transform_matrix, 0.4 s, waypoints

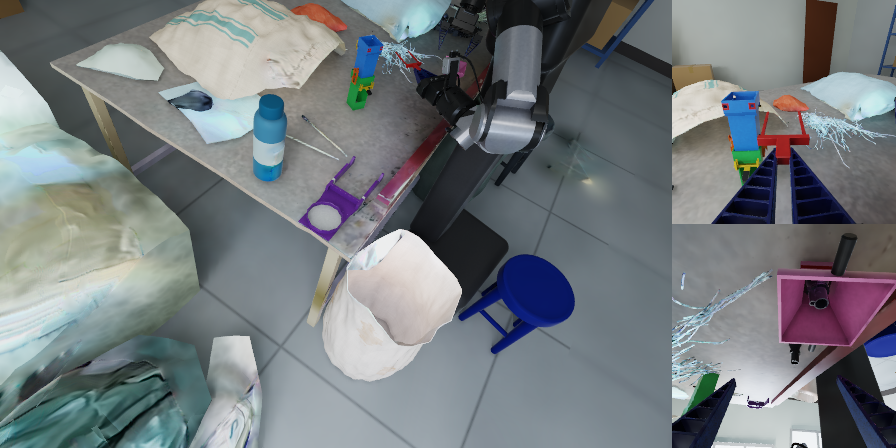R 281 -266 132, -17 48 -86, -89 -44 -7, 103. L 209 140 242, 94 -34 1, -34 -94 1, 14. Camera -246 1158 868, 29 -51 -81, -72 -67 17
right matrix: 0.415 -0.893 -0.173 0.281 -0.753 -0.444 0.485 -0.266 -0.510 -0.071 -0.857 0.132; gripper: 0.103
left matrix: -0.006 -0.337 0.941 0.209 0.012 -0.941 -0.337 0.140 1.000 0.009 0.010 0.242; gripper: 0.014

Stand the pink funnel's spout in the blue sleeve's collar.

right matrix: 0.341 -0.918 -0.202 0.272 -0.799 -0.397 0.452 -0.335 -0.495 0.008 -0.869 0.114
left matrix: -0.077 -0.313 0.947 0.204 0.059 -0.949 -0.309 0.193 0.995 0.032 0.091 0.244; gripper: 0.000
